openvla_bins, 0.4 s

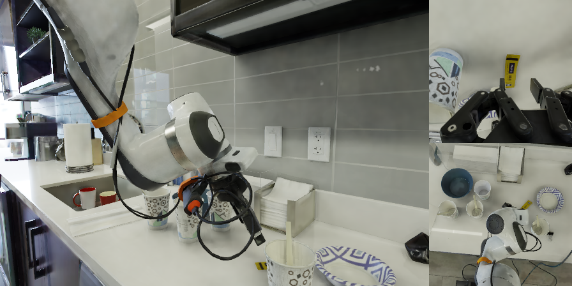R 95 210 549, 47 87 16, -16 -10 98, 44. Camera 345, -1 -100 -10

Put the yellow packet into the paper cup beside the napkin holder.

128 133 129 128 128 128 128
